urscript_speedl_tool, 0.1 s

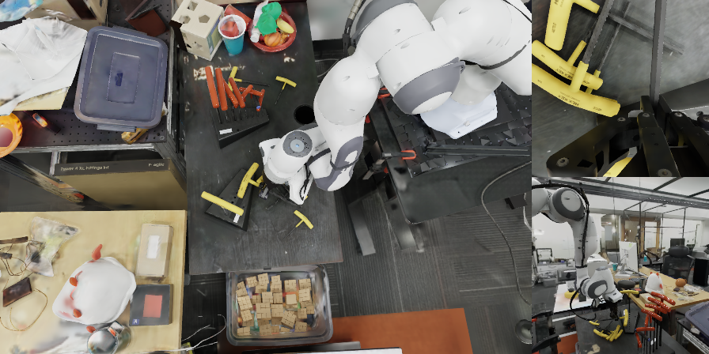R -1 1201 313, -24 97 -7, -40 -16 -90, 8. Camera 1272, 0 96 28, 100 0 0

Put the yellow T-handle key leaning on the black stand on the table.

speedl(in_tool([0.001, 0.005, 0.002, -0.01, 0.02, -0.05]), a=5)
rq_move(255)
